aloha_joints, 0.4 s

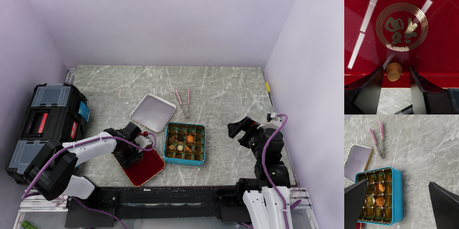R joints -2 23 33 -32 -5 30, 221 -280 216, 92 6 -38, -14 -86 -49, 89. L joints -37 81 36 -37 2 16, 157 190 17, 8 -12 -99, -80 -60 1, 40. Camera -172 13 979, 52 -3 -86, -1 -100 3
[-0.638, 1.413, 0.629, -0.651, 0.043, 0.282, 0.45, -0.037, 0.409, 0.569, -0.563, -0.094, 0.517, 1.00]

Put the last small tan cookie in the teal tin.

[-0.637, 1.410, 0.642, -0.643, 0.043, 0.283, 0.44, -0.037, 0.409, 0.569, -0.563, -0.094, 0.517, 1.00]
